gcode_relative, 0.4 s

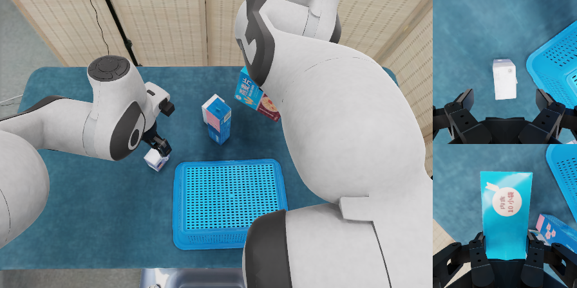R 660 -181 210, 3 13 -99, -83 55 5, 48. L 490 153 147, -2 1 -100, -59 -80 1, 85. Camera 209 -27 830, 38 0 -92, -1 -100 0

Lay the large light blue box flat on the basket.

T1 G91 G1 X-0.2 Y-0.6 Z0.9 A0.2 B0.0 C-0.2 S47.6
T2 G91 G1 X0.0 Y0.0 Z0.0 A0.0 B0.0 C0.0 S84.8
